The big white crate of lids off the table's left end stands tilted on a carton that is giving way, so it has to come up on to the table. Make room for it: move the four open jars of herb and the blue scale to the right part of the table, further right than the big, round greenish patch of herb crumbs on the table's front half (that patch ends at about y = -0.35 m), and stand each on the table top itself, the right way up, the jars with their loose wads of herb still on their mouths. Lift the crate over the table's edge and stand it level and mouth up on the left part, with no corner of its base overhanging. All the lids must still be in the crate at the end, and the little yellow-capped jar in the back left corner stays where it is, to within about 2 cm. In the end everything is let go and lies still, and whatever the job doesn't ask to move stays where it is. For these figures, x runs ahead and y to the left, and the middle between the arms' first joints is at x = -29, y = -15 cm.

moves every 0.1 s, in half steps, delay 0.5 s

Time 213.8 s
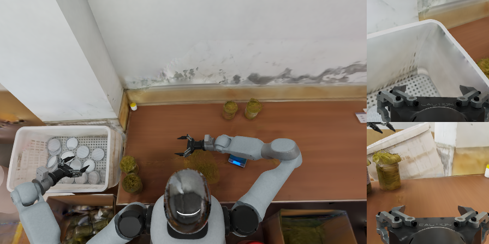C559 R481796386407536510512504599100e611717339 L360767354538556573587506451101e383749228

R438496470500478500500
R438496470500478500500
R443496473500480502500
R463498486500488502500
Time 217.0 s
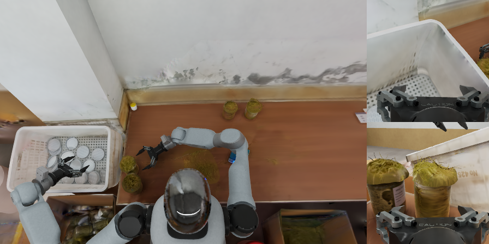C559 R427800360418536456455504589100e561731360 L360767354538556573587506451101e383749228

R474506488
R487500494498500502460
R495498497498500502460
R500500502502500500460
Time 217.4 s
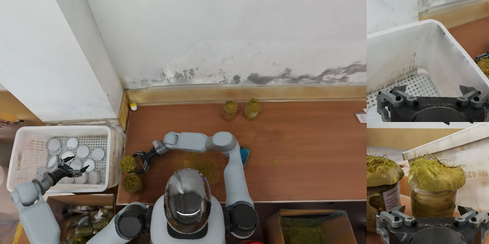C559 R416805354418536456454504589100e553738359 L360767354538556573587506451101e383749228

R502500500502498500460
R502500500500498500460
R502500500500500500460
R500488500
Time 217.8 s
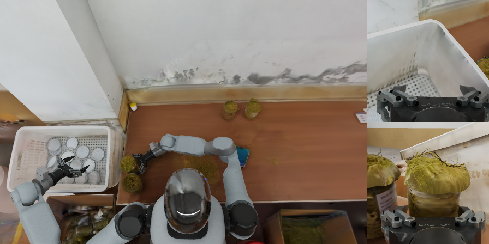C559 R412807353417535456455504589084e552747356 L360767354538556573587506451101e383749228

R502476500
R500456502e504456513
R500444502e507446515
R502466502
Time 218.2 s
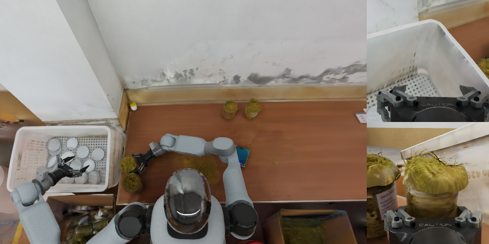C559 R412807353418536456454504589084e553747357 L360767354538556573587506451101e383749228

R504492499
hold
hold
hold
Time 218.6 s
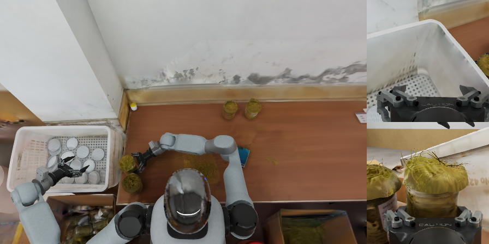C559 R411799353417536456455504589084e554743358 L360767354538556573587506451101e383749228

hold
hold
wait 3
R526498510
R552498521
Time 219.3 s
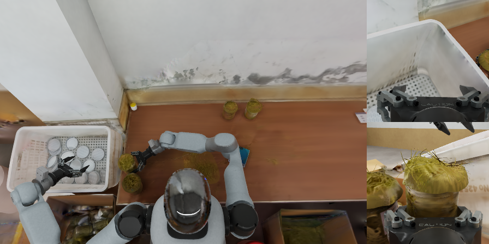C559 R412798353418536456454504589084e554740359 L360767354538556573587506451101e383749228

R567500533500504500490
R566500529500508500490
R561502524500508500490e553474499
R561500524500512500490e556468496
R564500528500516500490
R563500526500516500490
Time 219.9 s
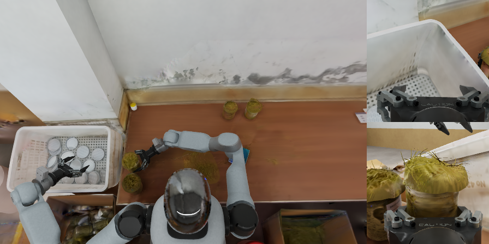C559 R419798356417536457455504589084e560739358 L360767354538556573587506451101e383749228

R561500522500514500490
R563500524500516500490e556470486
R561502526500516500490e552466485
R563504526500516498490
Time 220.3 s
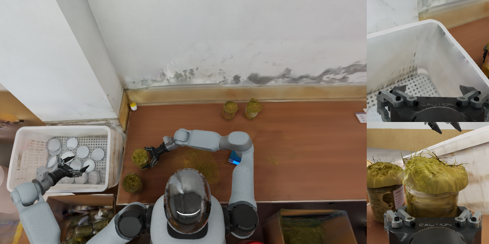C559 R433798363413536465464504593084e574734357 L360767354538556573587506451101e383749228

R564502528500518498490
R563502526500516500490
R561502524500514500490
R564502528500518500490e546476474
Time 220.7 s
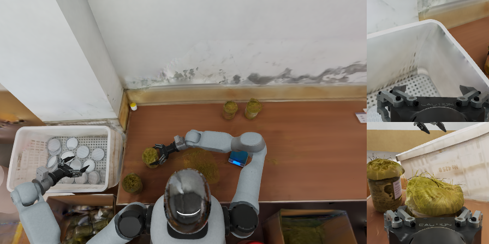C559 R444797368410535474474504596084e585731354 L360767354538556573587506451101e383749228

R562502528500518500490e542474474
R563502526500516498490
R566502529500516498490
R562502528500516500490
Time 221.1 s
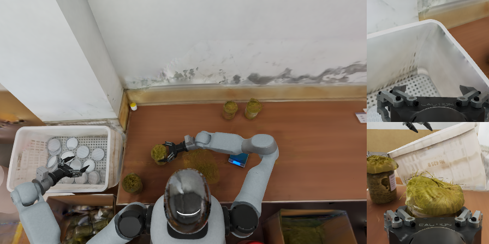C559 R458797374408535486486504599084e598727348 L360767354538556573587506451101e383749228

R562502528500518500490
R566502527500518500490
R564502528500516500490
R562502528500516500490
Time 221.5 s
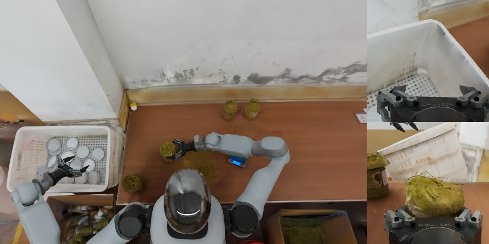C559 R470797380407536496497504600084e606724343 L360767354538556573587506451101e383749228

R564502529500518498490
R562502528500518498490
R562502528500518500490
R566502529500518500490
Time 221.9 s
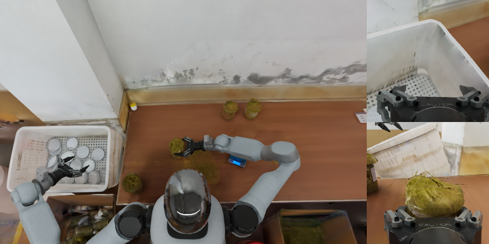C559 R484797386407535509511504599084e615723335 L360767354538556573587506451101e383749228

R564502529500516500490
R564502529500516500490
R567502533500518500490
R567504533500518500490
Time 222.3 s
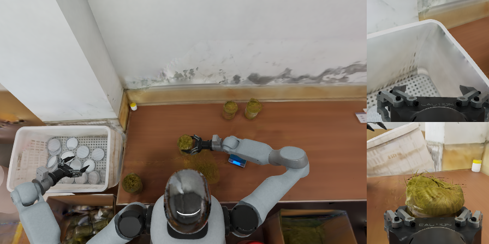C559 R495797391409536519522504598084e621722329 L360767354538556573587506451101e383749228

R564502531500518500490
R569502533500520498490
R566502531500518498490
R564502529500518500490
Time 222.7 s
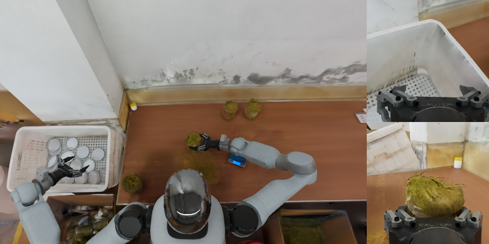C559 R510797398412535531534504594084e627721321 L360767354538556573587506451101e383749228

R568502531500518500490
R566504531500518500490
R566504531500518500490
R568502531500518500490
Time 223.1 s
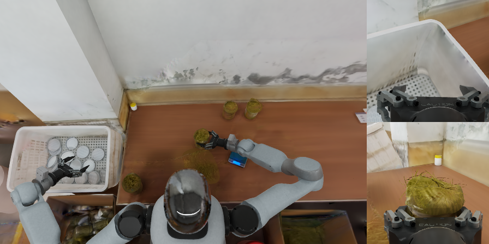C559 R521797403416536540544504590084e630720315 L360767354538556573587506451101e383749228

R568504531500518500490
R566504531500518498490
R570504530500518498490
R568502531500518500490
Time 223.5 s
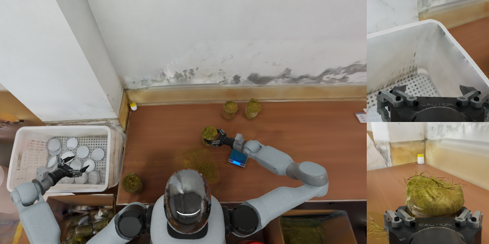C559 R534797409421535550555504584084e633720309 L360767354538556573587506451101e383749228

R571506532500520500490
R570508530500520500490
R568510529498518498490
R557518525498512498490
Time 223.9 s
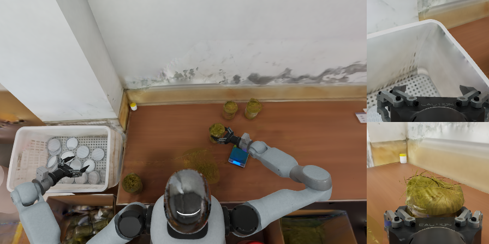C559 R546797415428535559564504576084e635720305 L360767354538556573587506451101e383749228

R548524518500508498490
R539528512498506498490
R530532507495504497490
R525538502495504497490
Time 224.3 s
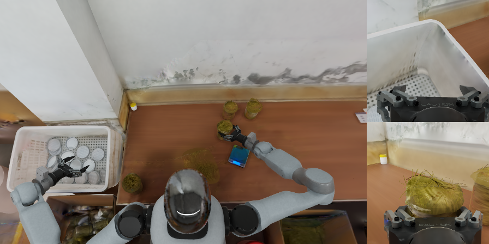C559 R559797421435535568573504568084e636720302 L360767354538556573587506451101e383749228

R522544496495502497490
R519548493493502497490
R521552492491502495490e493498517
R520554488491502493490e495496515
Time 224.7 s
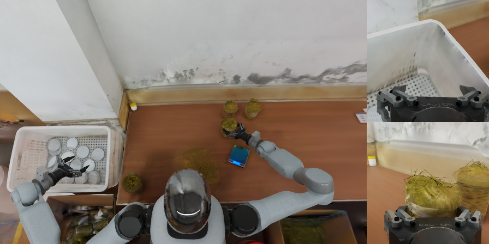C559 R567797426439533572577503564084e636721303 L360767354538556573587506451101e383749228

R518558485491502493490
R517562483489502494490
R517568483489502494490
R517566479489502494490
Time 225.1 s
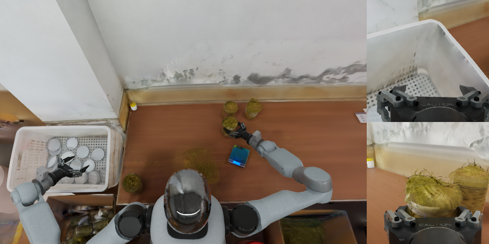C559 R568797428438530573577503564084e635721304 L360767354538556573587506451101e383749228

R518566477486502492518
R518564477486502492518
R515554479489502494515
R502502502500500500505
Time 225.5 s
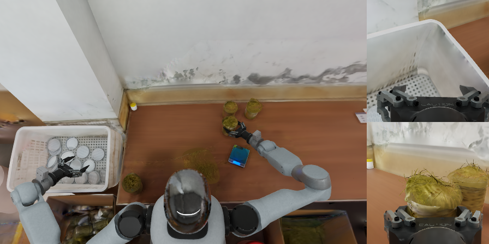C559 R568797429438529573577502564084e635721306 L360767354538556573587506451101e383749228

hold
hold
hold
hold
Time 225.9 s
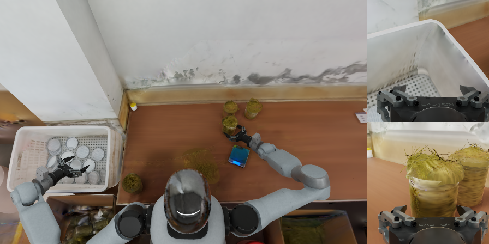C559 R570807425440536571577504563098e634721307 L360767354538556573587506451101e383749228

hold
hold
hold
R519490479
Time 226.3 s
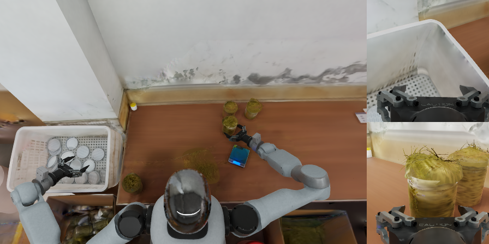C559 R570807426440536571577504563100e635721306 L360767354538556573587506451101e383749228

R535480455
R546478449
R537476447
R537472443
R535476445
R497482448500496500500
R462486446500490500500
R453488451500488502500
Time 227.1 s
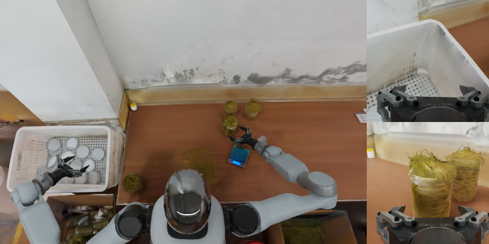C559 R577803418440536571577504564100e638720297 L360767354538556573587506451101e383749228

R450492460500486502500
R441496464500486500500
R437496466500486500500
R437498466500486500500
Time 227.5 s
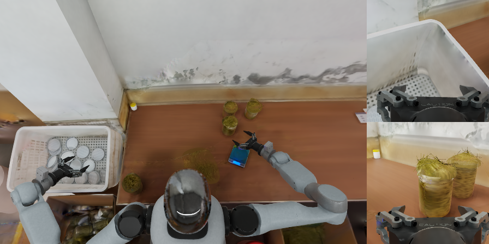C559 R578799406437536569575503566100e640719284 L360767354538556573587506451101e383749228

R437500464500484500500
R437498464500484500500
R437498464500484500500
R433500463498484500500
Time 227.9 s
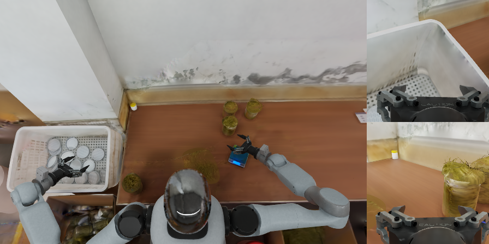C559 R568797399431536564569504572100e641719281 L360767354538556573587506451101e383749228

R435500465498486500500
R437500464500486500500
R435500463500484500500
R437500464500484500500
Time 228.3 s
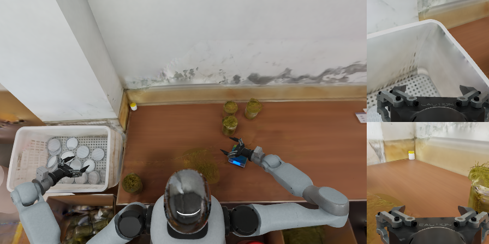C559 R556797392425535556561503579100e640719283 L360767354538556573587506451101e383749228

R437498464500484500500
R435500463500484500500
R437500464500486500500
R437500464498486500500
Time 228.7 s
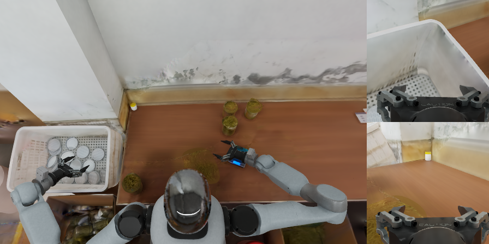C559 R543797385420535548552504585100e640719286 L360767354538556573587506451101e383749228

R435500463498484498500
R437500464500484498500
R437496466500484500500
R437498464500484500500
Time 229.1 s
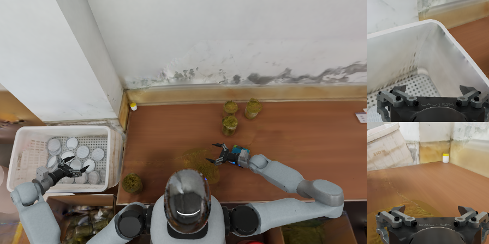C559 R531796379415535539542503591100e639718291 L360767354538556573587506451101e383749228

R439498466500486500500
R439498464500486500500
R435496465500484500500
R437496466500484500500
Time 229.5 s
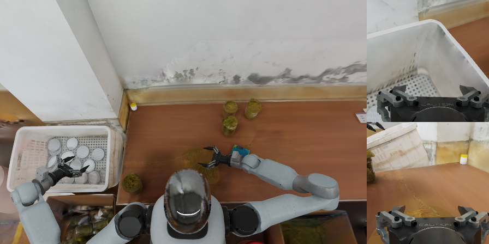C559 R518796372411536529532504595100e637719298 L360767354538556573587506451101e383749228

R439498466502486500500
R437498464500486500500
R437496464500484500500
R438496468500484500500
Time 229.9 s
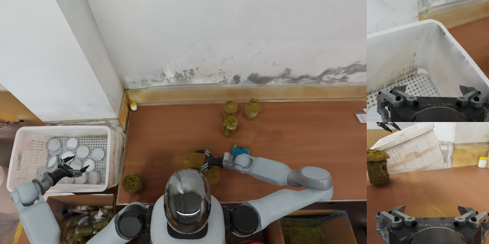C559 R505796365409536519522504597100e634719306 L360767354538556573587506451101e383749228

R437498466500484500500
R442498468500486500500
R442498468500486500500
R438498468500486500500
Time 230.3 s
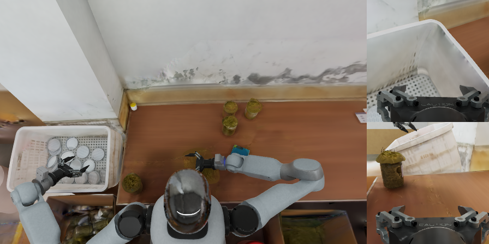C559 R491795357407536508510504599100e629720318 L360767354538556573587506451101e383749228

R440498470502486500500
R440498470502486500500
R440500470500486500500
R444498471500486500500
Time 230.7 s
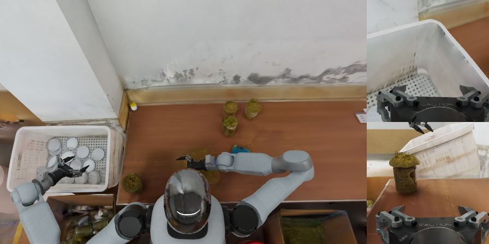C559 R478795349407536498499504600100e621721328 L360767354538556573587506451101e383749228

R467500485500492500500
R474500488500494500500
R473502486500494500500
R471498485500494500500e468492526
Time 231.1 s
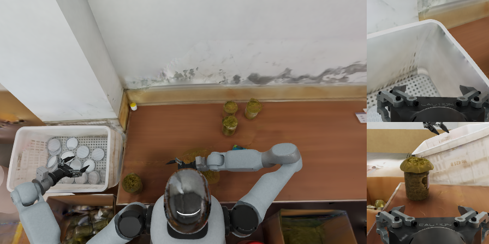C559 R466794342407536488488504599100e613723337 L360767354538556573587506451101e383749228

R478500490500494500500e471488521
R483500493
R487502496502498498500
R489502496
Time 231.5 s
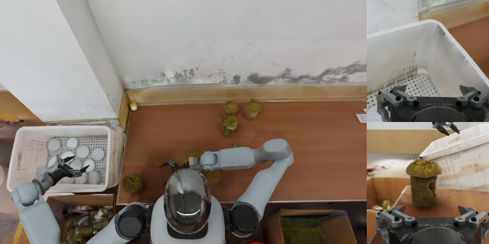C559 R460794339408535483483504599100e607724342 L360767354538556573587506451101e383749228

R489498496500498500500
R489498494
R489500496500496500500
R491500497e485490509
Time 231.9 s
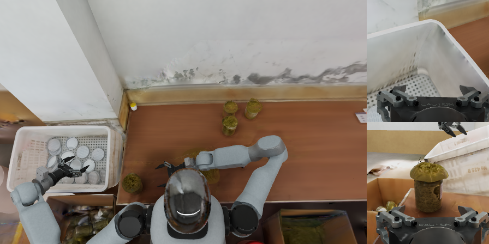C559 R455794337409536479479504598100e601723346 L360767354538556573587506451101e383749228

R496500501
hold
hold
hold
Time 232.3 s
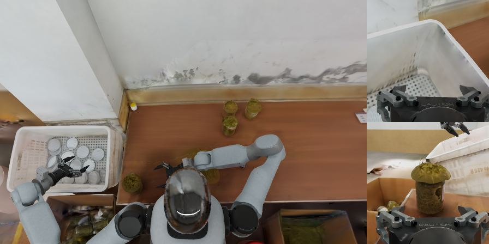C559 R453794335409536477477504597100e599723348 L360767354538556573587506451101e383749228

hold
hold
hold
hold
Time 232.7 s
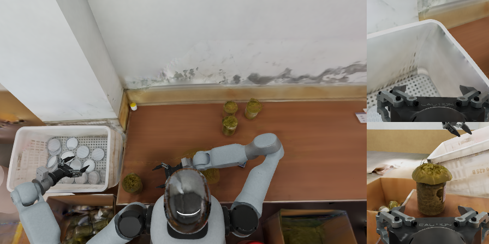C559 R452794335409536477477504597100e596723350 L360767354538556573587506451101e383749228

R475510494
R449520489
R436522481
R436522485
R434522485
R434524485e429520523
R437524487e428518521
R438526484
R445524487
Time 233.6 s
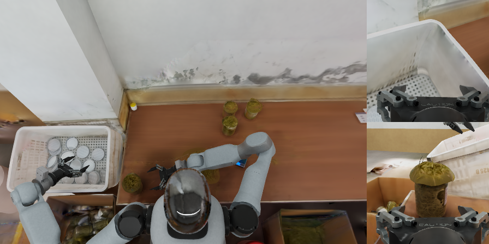C559 R443798333409536477477504597100e589726353 L360767354538556573587506451101e383749228

R452518490
R465512496
R473508495
R484504499500500500460
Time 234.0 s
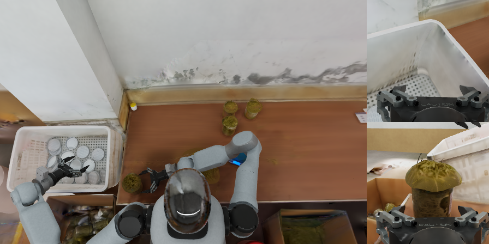C559 R430803330409536477477504597100e576731357 L360767354538556573587506451101e383749228

R492500499500500500460
R498500500500500500460
R498500498500500500460
R498500498500500500460
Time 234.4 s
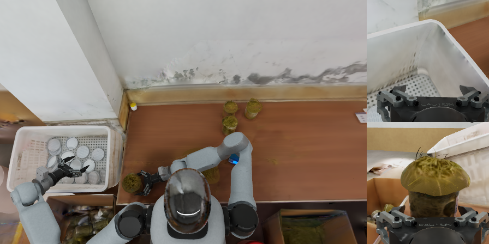C559 R421806328409536477477504597100e567735358 L360767354538556573587506451101e383749228

R498500498500500500460
R500488498
R500476500
R500454500
